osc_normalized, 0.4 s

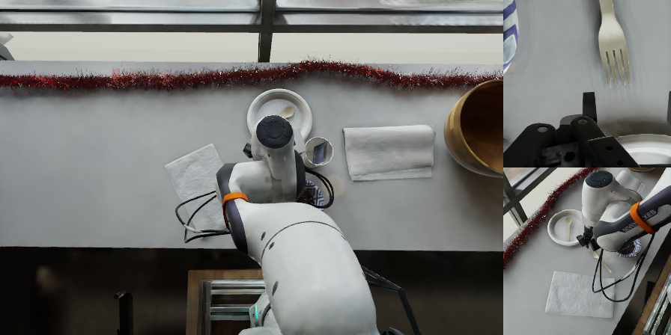R 442 38 91, 3 0 -100, 46 89 1, 50. Camera 265 83 940, 19 0 -98, -1 -100 0

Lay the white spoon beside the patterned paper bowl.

[0.342, -0.080, 0.013, -0.001, 0.000, -0.260, -1.00]
